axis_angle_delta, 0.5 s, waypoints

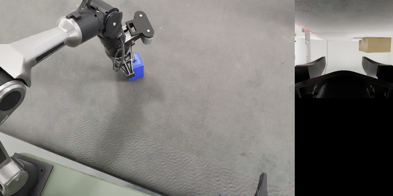R 177 -276 151, 97 13 -22, -13 99 0, 86. L 372 166 89, 16 -9 -98, 73 68 6, 29. Camera 8 -33 793, 37 13 -92, 34 -94 0

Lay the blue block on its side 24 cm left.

left position: -0.7 0.6 2.2; rotation: 0.66 -0.75 0.00 5.2; gripper: 8.6
